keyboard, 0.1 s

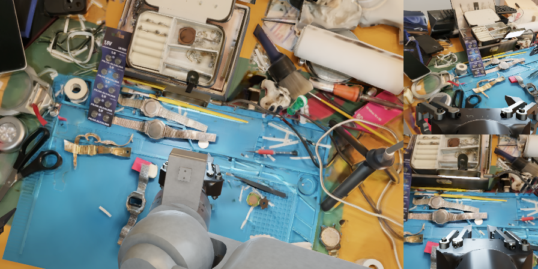R -5 700 122, 10 85 51, 98 0 -20, 27. L -322 646 63, 49 57 66, 81 0 -59, 103. Camera 770, 0 98 22, 100 0 0

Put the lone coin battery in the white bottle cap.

R> d1 f5 x1
